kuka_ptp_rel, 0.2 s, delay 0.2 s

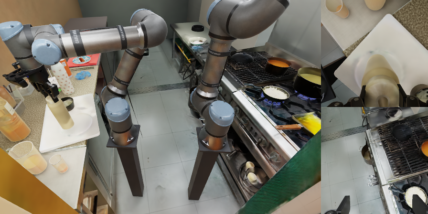R joints 24 -87 27 -41 -64 -63, 378 -474 698, 48 2 -88, -1 -100 -3, 88. L joints 28 -58 -121 -91 90 -42, -10 548 249, 0 0 -100, 34 94 0, 45. Camera -564 3 728, 74 5 -67, 6 -100 -1

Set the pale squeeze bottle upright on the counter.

L: PTP_REL {A1 0.16, A2 -0.03, A3 1.11, A4 -1.08, A5 0.00, A6 0.17}
L: GRIP(5.2)
